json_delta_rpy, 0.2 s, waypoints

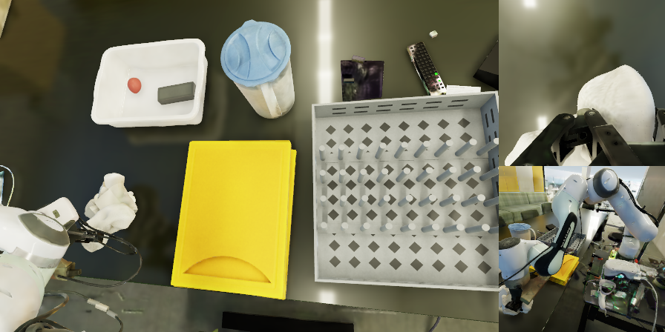R 459 450 95, -2 2 -100, 1 100 2, 41. Camera 453 -195 906, 25 24 -94, 6 -97 -24

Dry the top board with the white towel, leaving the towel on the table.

{"arm": {"position": {"x": 7.9, "y": 2.9, "z": -39.8}, "rotation": {"roll": -1.0, "pitch": -1.2, "yaw": 0.4}, "grip": 0.92}}
